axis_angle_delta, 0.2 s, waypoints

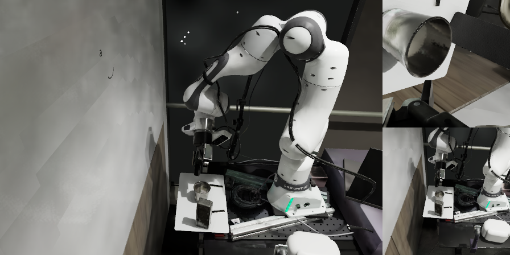R 351 8 183, 5 80 -60, -32 58 75, 86. Camera 362 741 893, 3 -83 -56, -100 -3 0

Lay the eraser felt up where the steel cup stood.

position: -1.4 1.9 1.6; rotation: 0.11 0.73 -0.68 28.7; gripper: 8.6
